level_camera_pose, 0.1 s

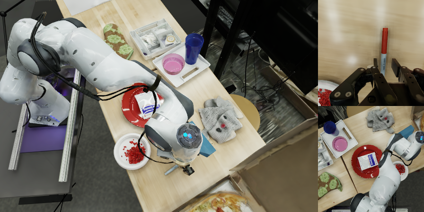R 75 883 187, 0 100 1, 56 1 -83, 35. Camera 915, -1 89 45, 100 1 0
R519721297500600501556501417035

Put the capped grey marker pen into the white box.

R519725296499600500557501418035
